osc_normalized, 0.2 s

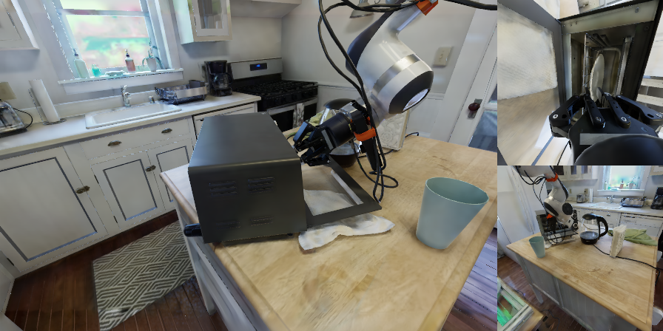R 639 74 121, 46 74 -50, 27 42 87, 25. Camera 306 465 380, 71 -53 -47, -63 -78 -6

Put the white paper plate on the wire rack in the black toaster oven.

[-0.069, -0.114, 0.110, 0.000, 0.000, 0.000, 0.46]
